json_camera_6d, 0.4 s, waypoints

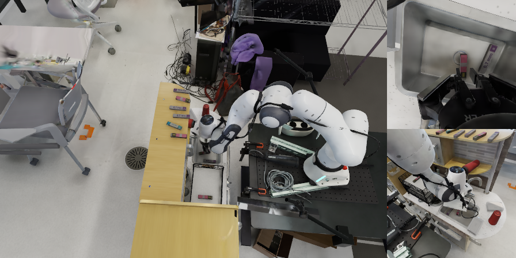R 71 127 1653, 1 52 86, 19 84 -51, 29. Camera 1469, 0 -51 -86
{"arm": {"position": [0.071, 0.127, 1.653], "rotation": [0.982, -0.165, 0.089, 0.188, 0.840, -0.509], "gripper": 0.029}}

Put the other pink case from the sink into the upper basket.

{"arm": {"position": [0.072, 0.147, 1.682], "rotation": [0.979, -0.172, 0.107, 0.203, 0.837, -0.508], "gripper": 0.035}}
